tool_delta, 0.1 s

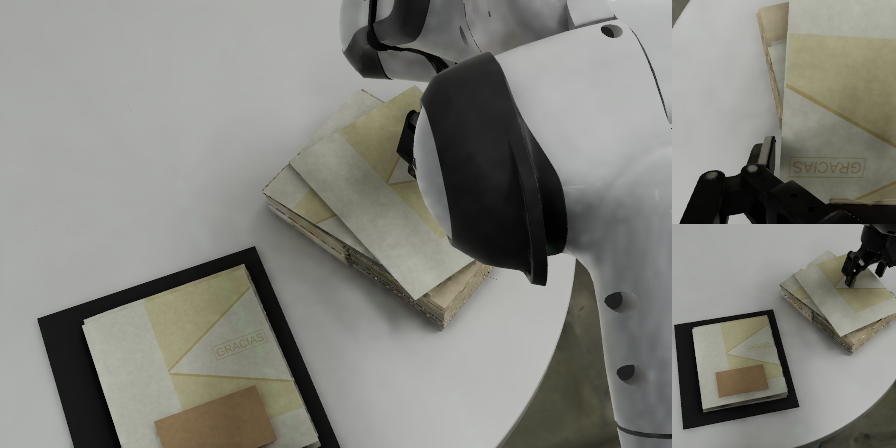R 120 963 713, -7 100 -7, -76 -10 -64, 88. Camera 1032, 0 84 55, 100 0 0

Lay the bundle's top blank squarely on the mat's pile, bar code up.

R500500500500500500500
